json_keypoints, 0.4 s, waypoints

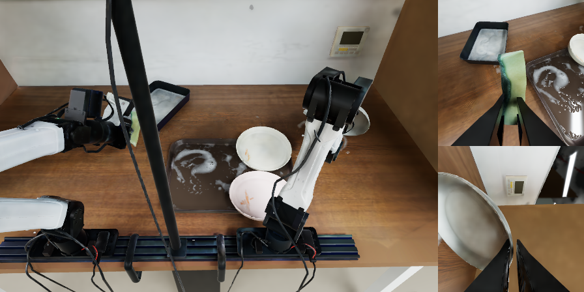R 394 -508 175, 84 -54 1, 0 0 100, 11. L 285 154 145, 69 -30 -65, -40 -92 0, 17. Camera -318 -102 693, 71 -1 -71, -1 -100 0
{"right": {"points": [292.5, -443.4, 174.4, 393.7, -507.9, 159.4, 393.6, -507.8, 190.7]}, "left": {"points": [201.4, 190.1, 223.9, 277.2, 136.6, 145.5, 292.1, 170.7, 145.4]}}

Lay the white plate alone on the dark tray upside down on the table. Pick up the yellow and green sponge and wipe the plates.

{"right": {"points": [257.3, -418.7, 176.5, 353.6, -481.2, 132.6, 360.1, -485.4, 184.9]}, "left": {"points": [201.0, 189.9, 224.3, 280.5, 144.7, 146.0, 288.4, 163.0, 146.0]}}
